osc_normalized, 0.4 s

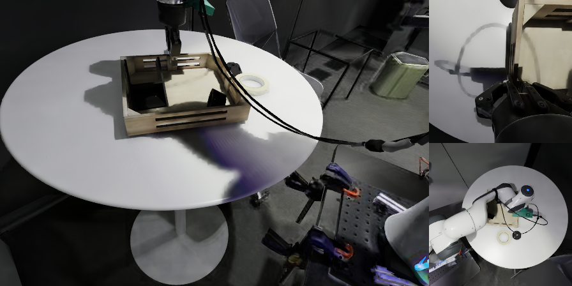R 751 -145 51, 0 -1 -100, -71 70 0, 15. Camera 328 431 384, 29 -67 -69, -88 -47 9

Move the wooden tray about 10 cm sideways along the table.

[-0.001, 0.004, -0.061, 0.009, -0.003, -0.003, 0.99]
